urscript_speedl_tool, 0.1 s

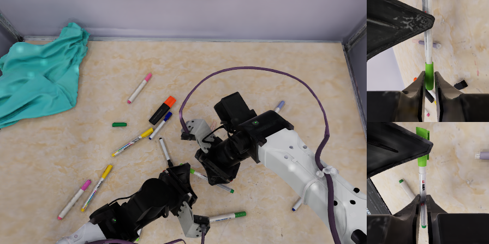R 67 663 103, -53 83 -18, 40 43 81, 9. L 5 668 122, 71 53 46, -28 81 -51, 11. Camera 747, 0 93 36, 100 1 0

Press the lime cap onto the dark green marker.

speedl(in_tool([0.003, -0.002, 0.003, 0.01, 0.14, 0.03]), a=5) # right
rq_move(255) # right
speedl(in_tool([0.011, -0.001, 0.010, 0.00, 0.04, -0.03]), a=5) # left
rq_move(255) # left
